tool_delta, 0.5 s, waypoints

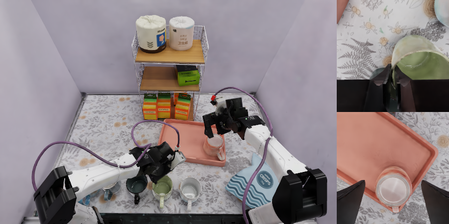R 213 697 475, -31 74 60, 91 4 42, 90. L -44 783 282, 29 94 21, 51 3 -86, 5. Camera 862, 0 77 64, 100 0 0

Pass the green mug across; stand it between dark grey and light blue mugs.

R478507510496489498500 L501500498500500500495
